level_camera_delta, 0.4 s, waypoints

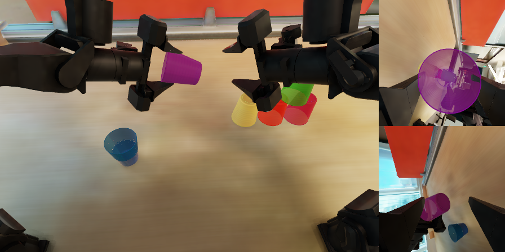R 94 252 375, -64 43 64, 38 90 -23, 71. L -37 268 389, 74 41 53, 29 -91 29, 67. Camera 465, 0 77 63, 100 0 0

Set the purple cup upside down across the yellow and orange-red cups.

R485478494491505535501 L526479503496495469490
